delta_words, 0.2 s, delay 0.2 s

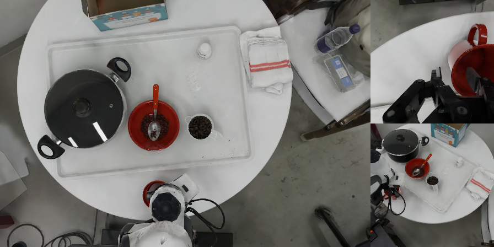R -49 1413 -105, 0 100 1, -99 0 11, 44. Camera 1485, 0 100 8, 100 0 0

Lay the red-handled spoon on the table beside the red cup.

R left 7 up 87 away 49 tipaway 2 close 1
